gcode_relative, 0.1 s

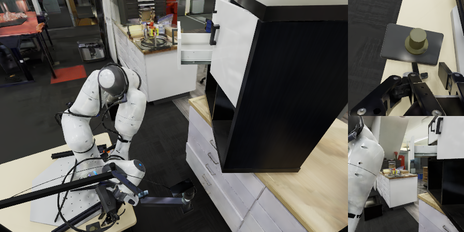R -19 -287 -122, -66 -11 -74, -17 98 1, 34. Camera 102 -763 843, 36 68 -64, 89 -46 2

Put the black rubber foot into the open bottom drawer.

G91 G1 X0.0 Y0.0 Z0.0 A0.0 B0.0 C0.0 S34.5
